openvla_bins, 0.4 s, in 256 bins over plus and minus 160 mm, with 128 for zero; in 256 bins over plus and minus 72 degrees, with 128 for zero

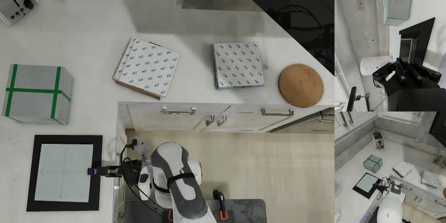R -240 192 862, -99 2 15, 15 23 96, 3. Camera 990, 6 -23 -97

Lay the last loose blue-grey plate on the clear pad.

121 132 149 128 137 125 6
